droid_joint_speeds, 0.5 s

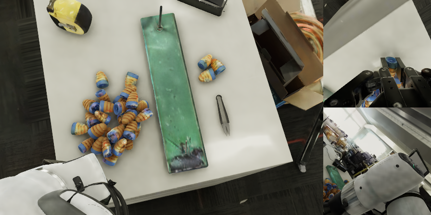R joints 29 21 2 -124 -31 148 84, 524 277 23, 24 -16 -96, 47 88 -3, 18. Camera 462 148 700, 26 -2 -97, -8 -100 0

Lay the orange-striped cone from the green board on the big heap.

[0.01, 0.00, -0.01, 0.00, -0.02, 0.00, 0.03, 0.95]
